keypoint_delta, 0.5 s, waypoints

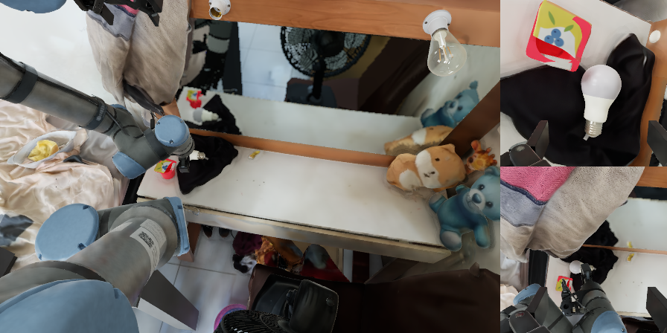R -228 302 559, 7 89 45, 99 -3 -10, 88. L -225 787 609, -11 88 46, -4 -47 88, 88. Camera 913, -1 82 57, 100 1 0

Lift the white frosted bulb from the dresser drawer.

L512533510531489510491497517
